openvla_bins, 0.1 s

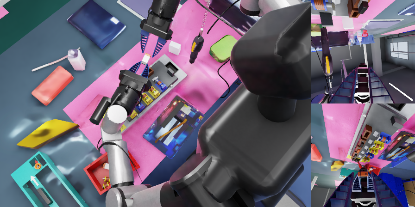R -27 -197 1050, -31 73 61, 91 42 -5, 37. L -48 -149 1052, 33 -76 57, -93 -37 4, 22. Camera 1150, 0 -33 -94

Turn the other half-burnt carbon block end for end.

128 128 128 128 127 128 0 128 128 128 128 128 128 0
